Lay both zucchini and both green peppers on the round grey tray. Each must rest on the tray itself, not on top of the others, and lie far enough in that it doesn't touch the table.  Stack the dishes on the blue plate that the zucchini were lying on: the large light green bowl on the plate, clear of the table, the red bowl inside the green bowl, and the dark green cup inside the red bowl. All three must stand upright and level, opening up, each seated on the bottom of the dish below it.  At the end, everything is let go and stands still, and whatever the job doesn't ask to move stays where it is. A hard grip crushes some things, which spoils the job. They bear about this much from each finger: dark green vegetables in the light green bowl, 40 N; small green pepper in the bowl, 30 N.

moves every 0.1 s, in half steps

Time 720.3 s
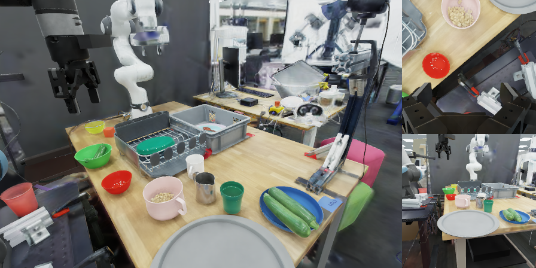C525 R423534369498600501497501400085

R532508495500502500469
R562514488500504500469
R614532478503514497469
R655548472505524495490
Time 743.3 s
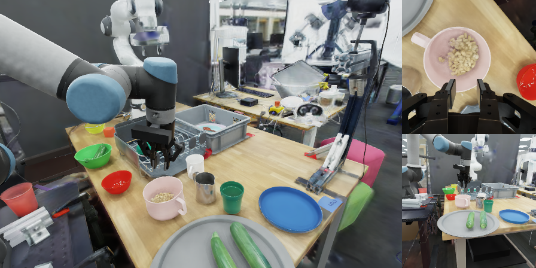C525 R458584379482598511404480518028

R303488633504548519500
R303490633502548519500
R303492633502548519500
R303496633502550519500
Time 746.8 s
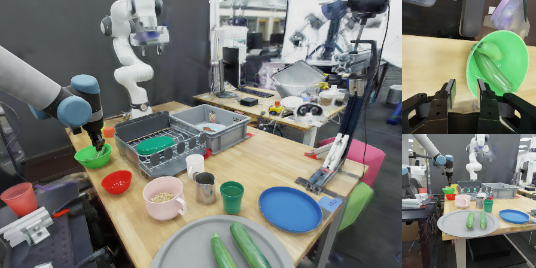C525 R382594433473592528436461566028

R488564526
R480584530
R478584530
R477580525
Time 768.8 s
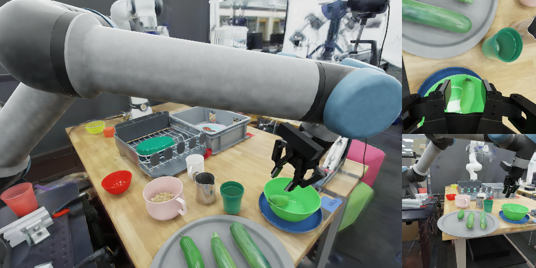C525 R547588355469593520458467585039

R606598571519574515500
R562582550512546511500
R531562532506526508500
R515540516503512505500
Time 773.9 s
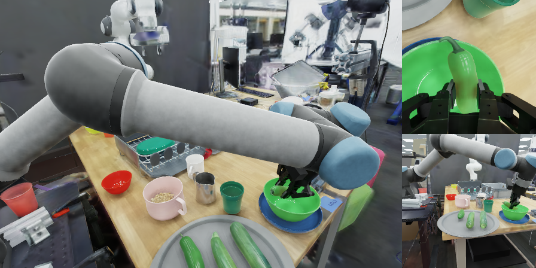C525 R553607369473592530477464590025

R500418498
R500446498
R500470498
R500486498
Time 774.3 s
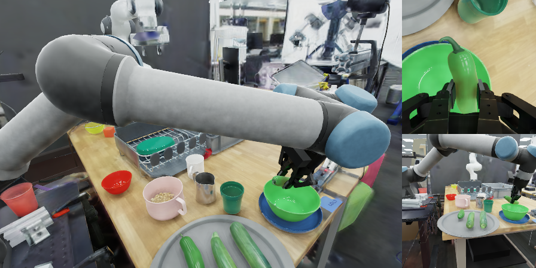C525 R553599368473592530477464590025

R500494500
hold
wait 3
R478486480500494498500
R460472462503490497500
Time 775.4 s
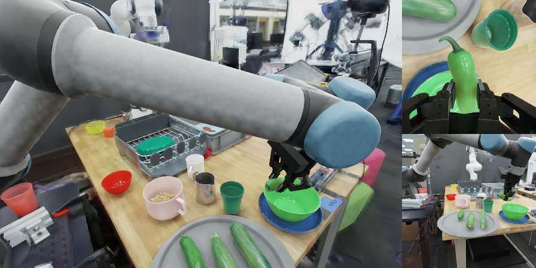C525 R541593357475592529458463583025

R337490349522408460500
R331498346522404458500
R329510346523400456500
R329518346523398456500
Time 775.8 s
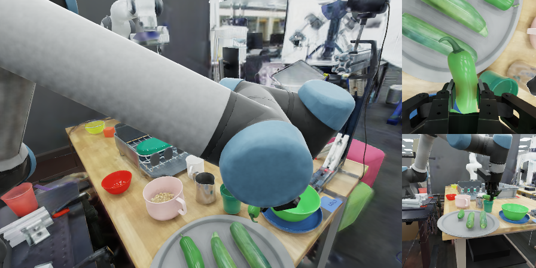C525 R522591338480594529424467556025

R331530346523398456500
R331538348523398456500
R334556351523398456500
R337570356525398457500
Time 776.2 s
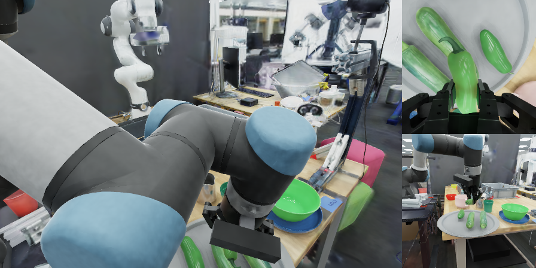C525 R503595319485594530403480516025

R352600370522404458500
R366624383522412462500
R399630416517434471500
R429626444511454480500
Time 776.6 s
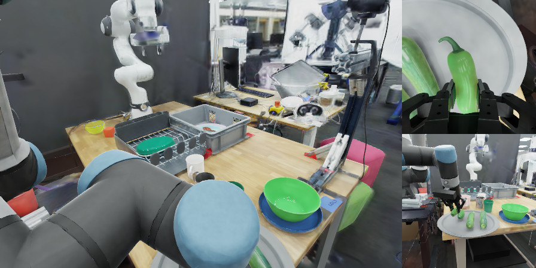C525 R488608304489594533402496479025

R456610471507472489500
R472594487505484495500
R483568496502492499500
R487546501
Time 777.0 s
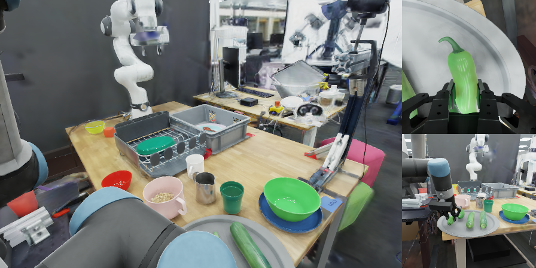C525 R484618301489593534405500470025

R491530502
R491520504
R491516504
R493512504
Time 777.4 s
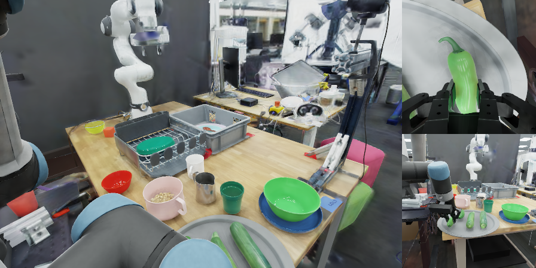C525 R484620302489593534405500469025

R495508503
R498504501
hold
hold
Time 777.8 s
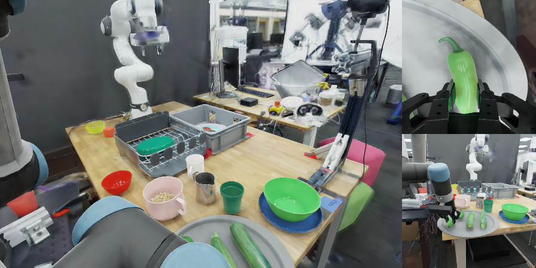C525 R483621302488593534405500469025

hold
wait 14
R500500500500500500515
R500500500500500500515
R500500500500500500515
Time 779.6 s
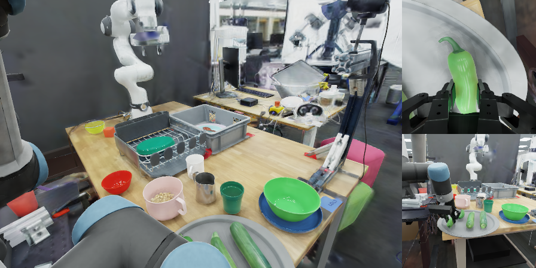C525 R483621302489593534405500469032

R500500500500500500515
hold
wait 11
R502478492
R504456484
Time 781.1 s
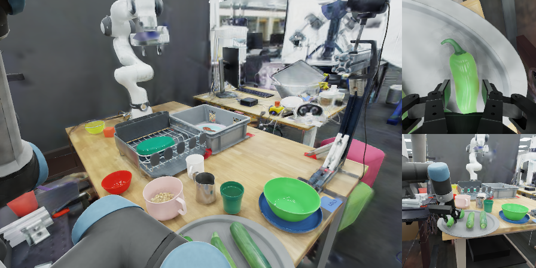C525 R483621302489593534405500469040

R499420487502494499500
R491390494503488497500
R466370531505470489488
R443360566506454483488
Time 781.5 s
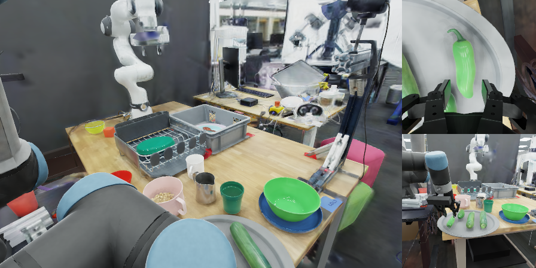C525 R482609301489593534407502465040

R417370605508436477488
R396382633510422474490
R381402652511414472500
R372418663513408470500
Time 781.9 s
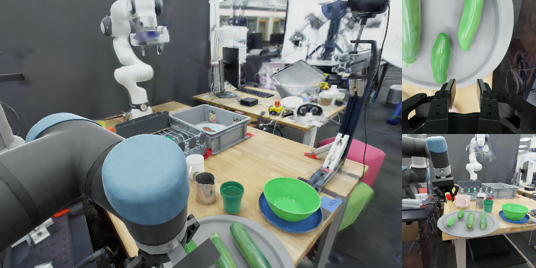C525 R472594315488593534422513439028

R365434667514406468500
R362444670514404468500
R357456673514404468500
R357464675514404468500
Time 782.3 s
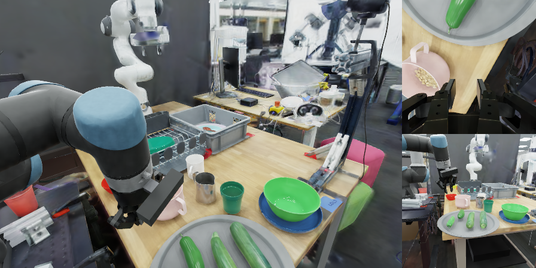C525 R456586335488593534453525415028

R354476677512404468500
R354484677512404468500
R352498676512404468500
R353508674511404470500
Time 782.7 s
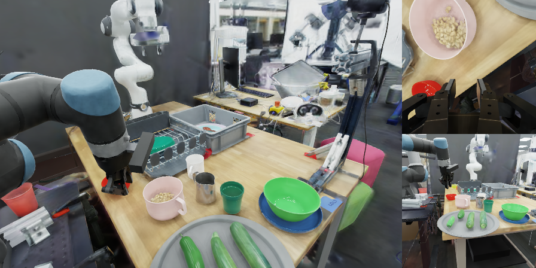C525 R440583356487593533494533406028

R358530671511410472500
R363546668510418474500
R386562641509438480500
R408574616507456487500
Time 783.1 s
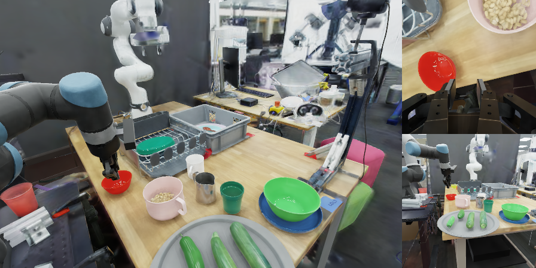C525 R425587376487594533529535411028

R438562578504472493500
R460546548503484497500
R475528525502492500500
R483516512
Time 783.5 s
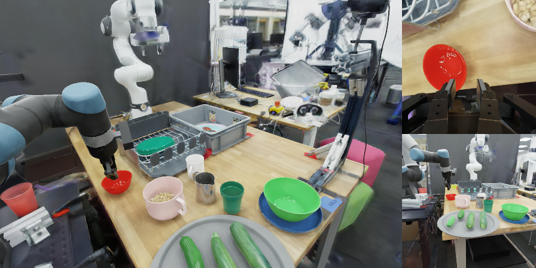C525 R420593383486594533538535414028

R488510505
R491508504
R491506502
R494504501
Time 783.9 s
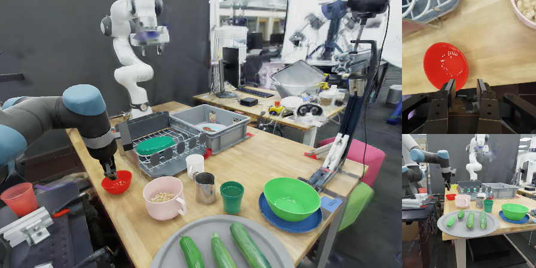C525 R419594383486593533538536415028

hold
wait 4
R499520506
R497540512
R493566521
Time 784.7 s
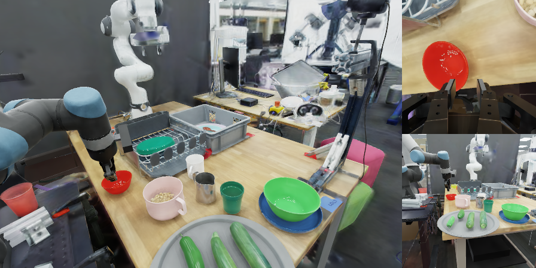C525 R418596384485593533538536415028

R489584528
R487584528
R487578528
R488566524
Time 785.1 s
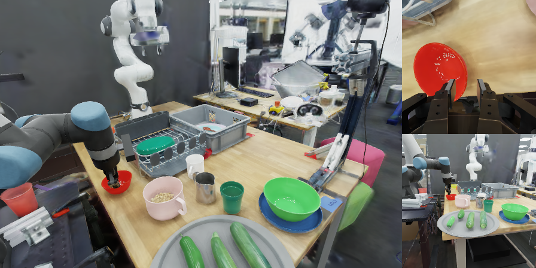C525 R417605387485593533538536415028

R491556520
R491548519
R492544517
R495532511
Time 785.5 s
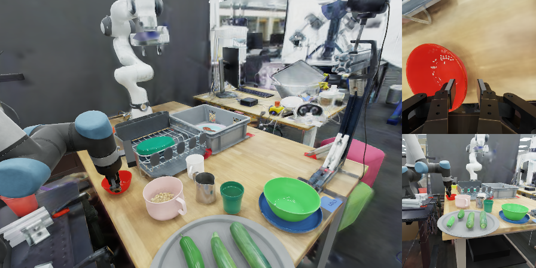C525 R416612389485593533538536415028

R496522507
R497514505
R499508504
R500504502500500500472
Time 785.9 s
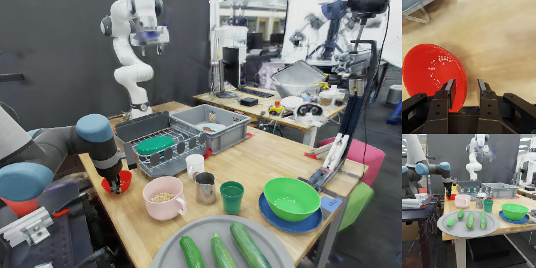C525 R415614390485593533538536415028

R500502502500500500472
R500500500500500500472
hold
R500500500500500498487
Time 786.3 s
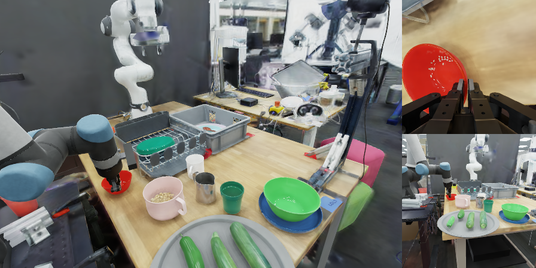C525 R415614390485593533538536415005

R500500500500500498495
R500500500500500500495
R500500500500500500495
hold
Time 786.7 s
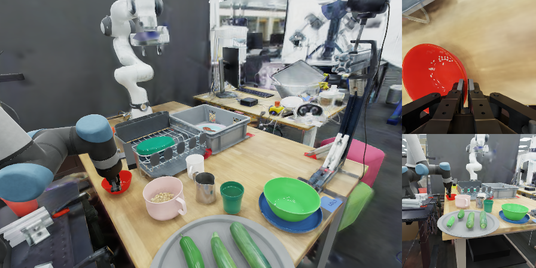C525 R415614390486593533538536415005

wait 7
R500478500
R500456500
R507412496498502500495
R516372494498504500495
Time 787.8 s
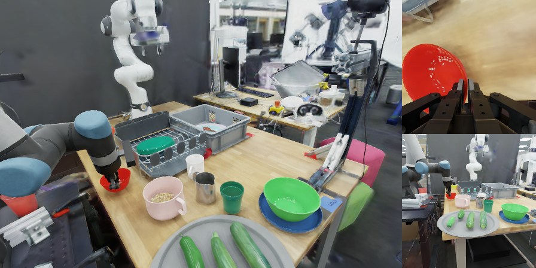C525 R415609390485593533537536415005

R544340480499512498495
R567320469499518498495
R604326453497526497495
R633338444496532499495
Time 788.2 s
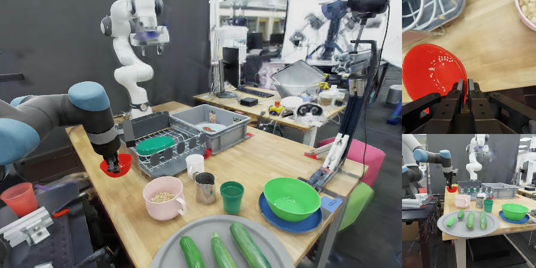C525 R422590387487594533532535412005

R662362436494536499495
R683384431494538499495
R700408431494538499495
R712428432494540499495
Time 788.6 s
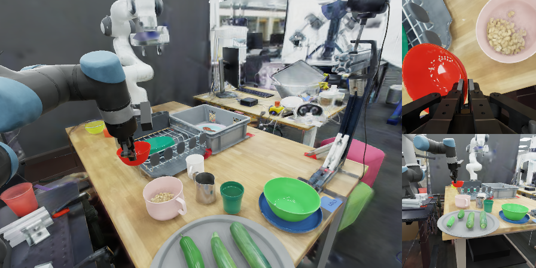C525 R442576380492594532518533407005

R720446434494540499495
R723458437494540499495
R727472440494540499495
R728480440494540499495
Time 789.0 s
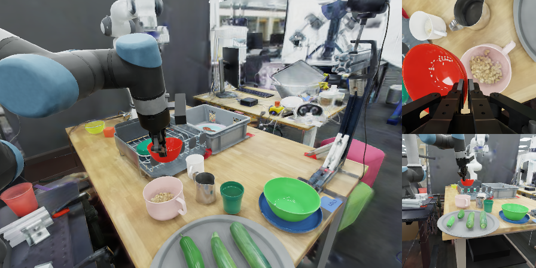C525 R468571373497595531503531405005

R730488442494540501495
R729494444494540501495
R731502447494540499495
R730508449494540499495
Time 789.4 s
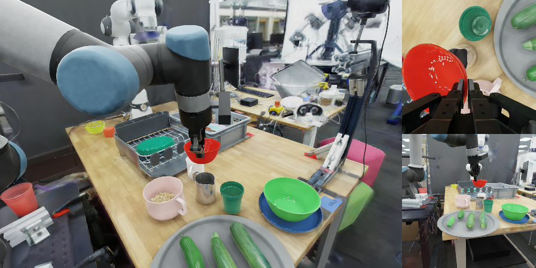C525 R495570366502596529487529405005

R730514451494540499495
R732520453494540499495
R729530455494540499495
R729538456494540501495
